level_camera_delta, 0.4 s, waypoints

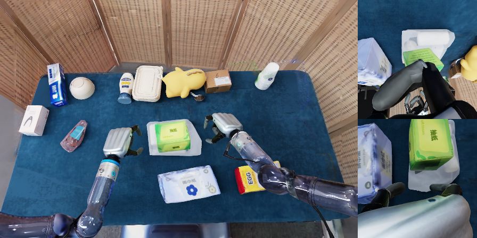R 115 705 235, -59 80 -14, -8 12 99, 43, tips 1 91 124, -5 128 145, -20 74 102, -28 70 78, -43 71 65. L -141 708 203, 67 72 19, -16 -12 98, 44, tips 3 89 124, 19 131 143, 28 80 100, 37 74 77, 49 74 66. Camera 854, 1 92 39, 100 -1 0

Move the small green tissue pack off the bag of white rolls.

R457505519490493502499 L533507525495500500499
